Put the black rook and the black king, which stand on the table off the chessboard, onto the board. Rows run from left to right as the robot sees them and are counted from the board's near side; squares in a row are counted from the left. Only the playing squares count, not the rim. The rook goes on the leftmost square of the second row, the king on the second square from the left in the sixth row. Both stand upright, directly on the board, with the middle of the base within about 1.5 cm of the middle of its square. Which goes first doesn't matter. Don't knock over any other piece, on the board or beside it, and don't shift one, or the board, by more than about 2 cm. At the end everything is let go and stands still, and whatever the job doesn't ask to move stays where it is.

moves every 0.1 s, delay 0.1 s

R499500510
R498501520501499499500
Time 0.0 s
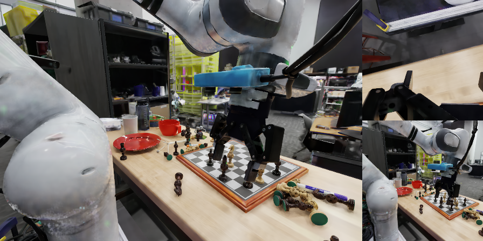C514 R523546324474595482456504590084e430451299

R496501534501498498500
R495501546502498498500
R494502552502499498500
R496502541
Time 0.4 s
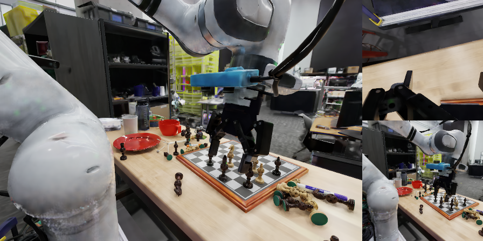C514 R522546333476596483453504588084e431451299

R497502540501500498500
R497501542502500498500
R496500548502499498500
R497499540
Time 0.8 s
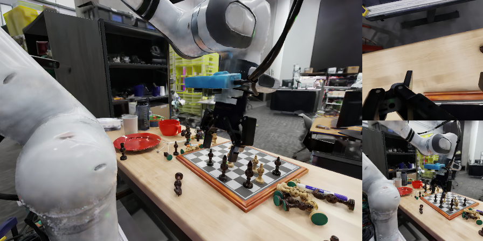C514 R520547345478596484452503587084e432450300

R498499542501500499500
R499498545502500499500
R499498551502500499500
R499498542
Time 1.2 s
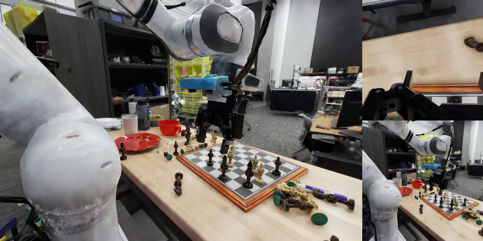C514 R519547356481597485450503586084e435449301

R499498543502500499500
R499498546502499499500
R498498551502499498500
R498498542
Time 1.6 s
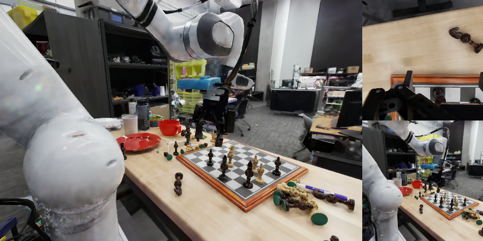C514 R518548368483598487447503585084e439448304

R497498544502500499500
R497498546
R497498551503500499500
R498498543
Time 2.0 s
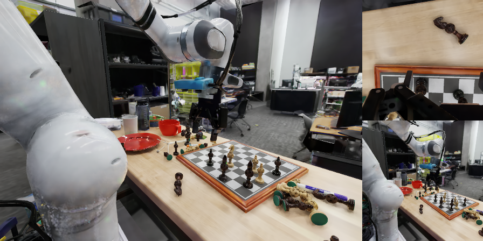C514 R516548379486598488446502584084e442447307

R497499545502500499500
R497499547502500500500
R496499553502499499500
R497498544
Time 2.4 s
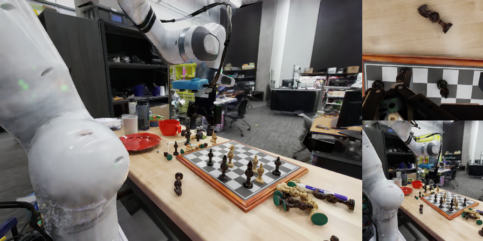C514 R515548391488599489444502583084e446446312

R497499546502500500500
R497499548502500500500
R497498553503500499500
R496498544
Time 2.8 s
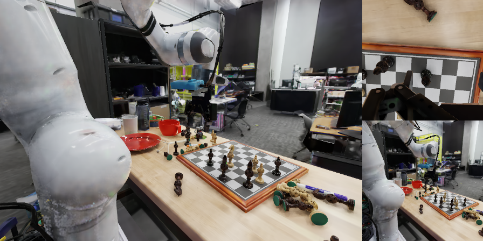C514 R514548403490599491442502581084e451446317

R496499545502500500500
R496499547502500500500
R496499552502499499500
R497498544
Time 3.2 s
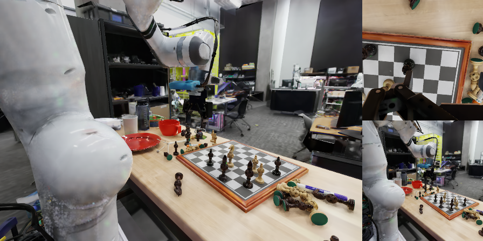C514 R513549415492599492440501580084e455446323

R497499545501500499500
R499499547501499498500
R500499552502499498500
R501499542
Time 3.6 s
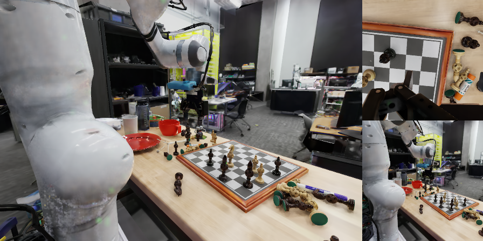C514 R511549427492600495439499579084e460447329

R501500543501499497500
R502500545501499497500
R500499551501499496500
R500498543500499497500
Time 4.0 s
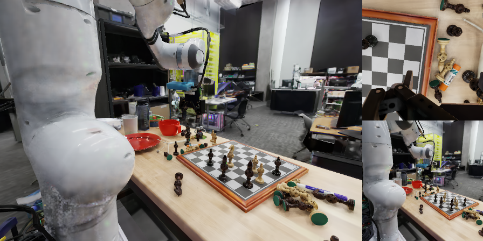C514 R509549438494600497437499578084e464449336

R500499545501499497500
R501500547501499497500
R501499548501499497500
R501499543501499497500
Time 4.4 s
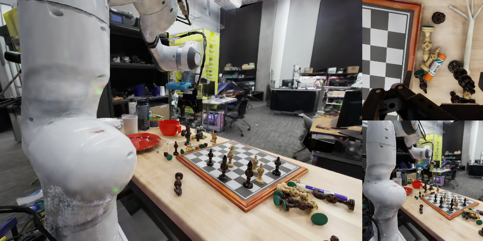C514 R508550450496600498435499576084e468451343

R501500539
R502500533501500497500
R502499528
R502498524500500497500
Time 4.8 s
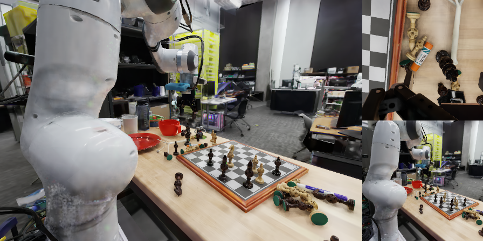C514 R507551460498600499434499575084e472455349

R502499520
R501501517
R501502515
R502503514
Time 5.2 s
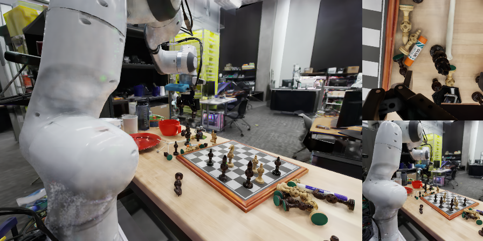C514 R507552464499600500433499574084e473456352

R502503514
R502502513
R502500511
R502498508
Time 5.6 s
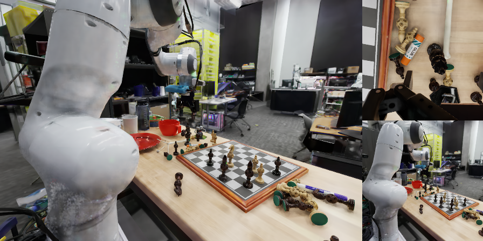C514 R507553467499600500433499574084e474458354

R502497507
R502496505
R502496505
R501497504
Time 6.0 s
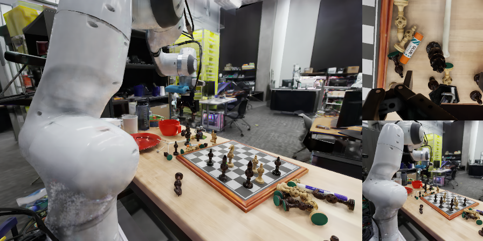C514 R507553468499600500434500575084e475458355

R500499502
hold
hold
hold
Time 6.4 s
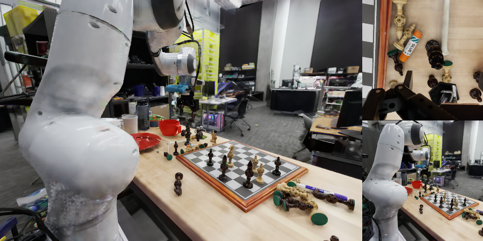C514 R507553469500600500434500575084e475459356

hold
hold
hold
R501508498500500500471
R503516497500499500471
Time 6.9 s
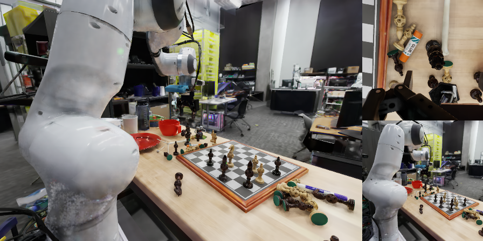C514 R507553469500600499434501575084e475459356

R503526498501499500472
R503533498501500500487
R503534498
R503530497
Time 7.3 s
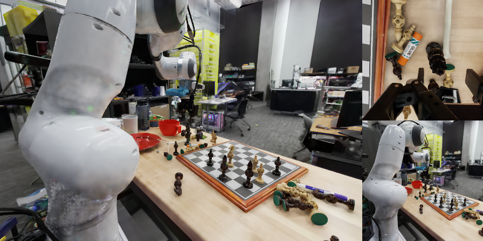C514 R507559469499600498434501575055e476460357

R503523497
R503516497
R502512497
R502511497
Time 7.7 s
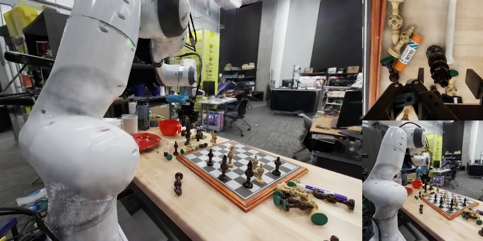C514 R508566469499600498434501575055e478462359

R502512497
R502513497
R503513497
R503511497
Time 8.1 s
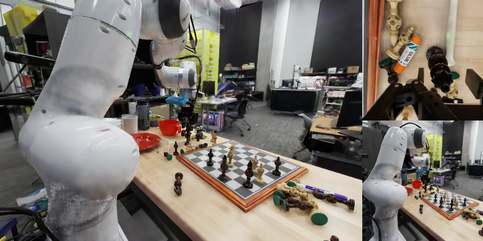C514 R507568469499600498434501575055e478463360

R503508497
R502505497
R502503497
R502502497
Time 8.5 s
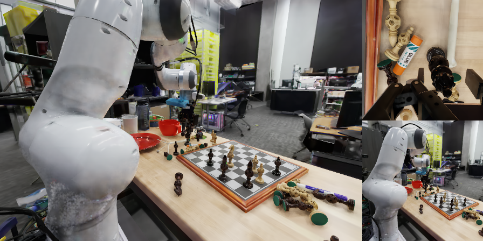C514 R508570469499600498434501575055e478463360

R502502496
R501500496
R500498496
R499496497
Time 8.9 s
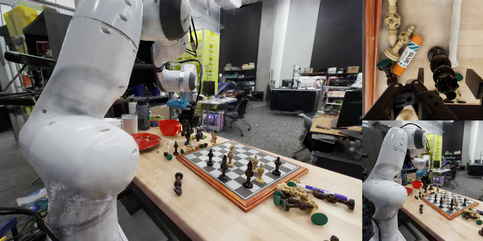C514 R508572469499600500434500575055e479463360

R499495497
R499496497
R499497498
hold
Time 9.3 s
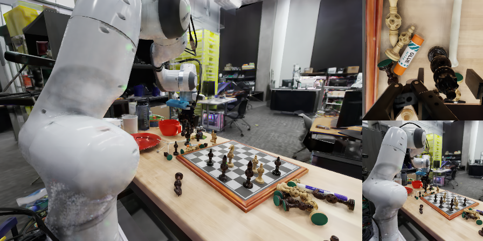C514 R508571468500600500434500575055e478462360

hold
hold
hold
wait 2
R500501501500500501460
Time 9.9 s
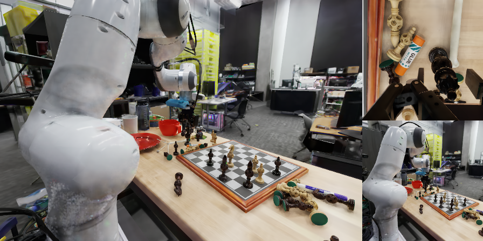C514 R508570468500600500434500575055e478462359

R500501501500500501460
R500502501500500501460
R500502501500500501460
R500502501500500501472
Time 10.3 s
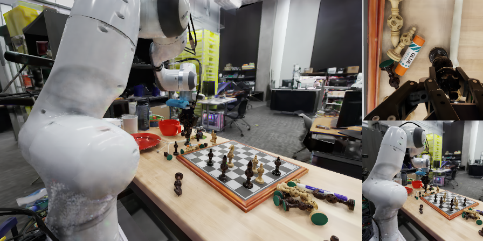C514 R508570468500600500434500575028e478462359

R500502501500500501473
R500502501500500501473
R500502501
R500502501
R500502501
R500502501
R500502501
R500502501
R500502501
R500502501
R500502501
R500502501
R500491501
R500481501
R500470501
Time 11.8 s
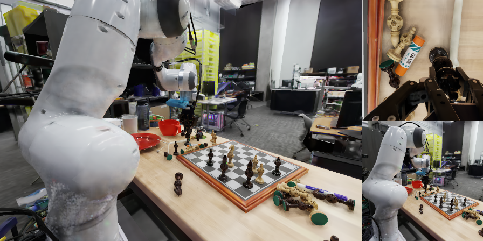C514 R508570468500600500434500575028e478462359

R500459501
R503453498
R505450494
R513456487
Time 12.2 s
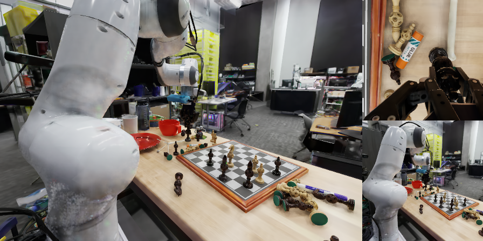C514 R509564469498600499434499575028e478462359

R520463481
R529473475
R536480471
R539485469
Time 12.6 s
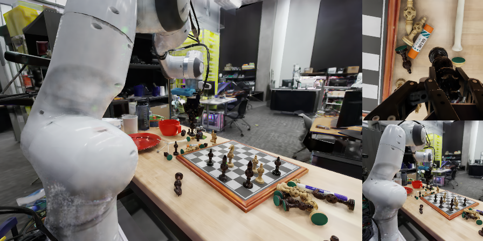C514 R516556466498600500434499575028e478460356

R527487474
R526487474
R526487472
R531487469
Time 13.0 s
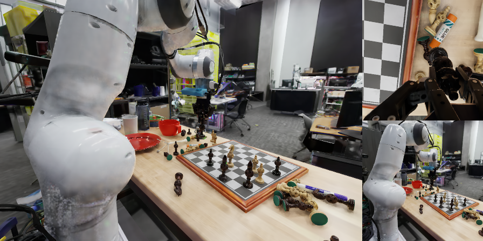C514 R528556461498600500434499575028e481460354

R523487473
R525486472
R526486471
R531486469
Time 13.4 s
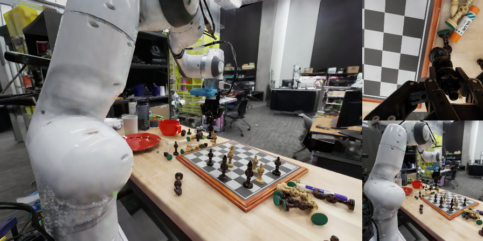C514 R538557455498600500434499575028e483460353

R523486474
R521486475
R519486478
R513485482
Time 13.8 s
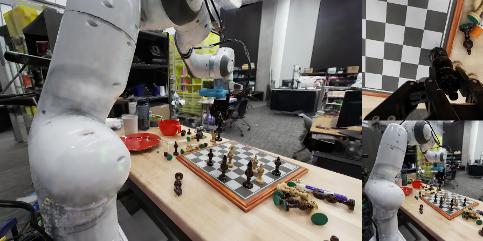C514 R547557449498600500434499575028e485460351

R513486483
R512487484
R512487485
R511488487
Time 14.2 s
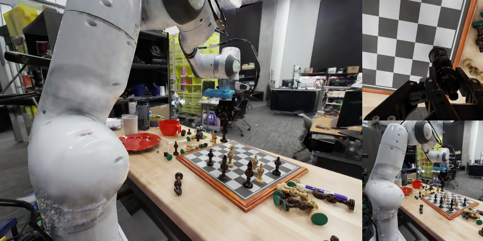C514 R553557445498600499434499575028e486460350

R508490489
R506492492
R504494493
R504496494
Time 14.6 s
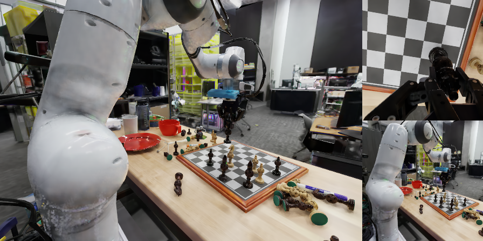C514 R556557442499600499434500575028e487460349

R504498494
R504499495
R503498496
R502496498
